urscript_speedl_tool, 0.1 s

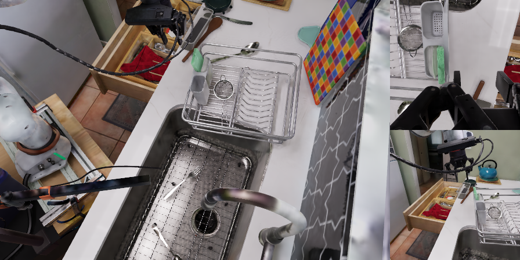R -74 657 663, 23 97 -7, -94 24 25, 50. Camera 1135, 0 89 45, 100 0 0

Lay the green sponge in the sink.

speedl(in_tool([0.004, -0.056, 0.021, 0.06, -0.04, -0.02]), a=5)
rq_move(112)
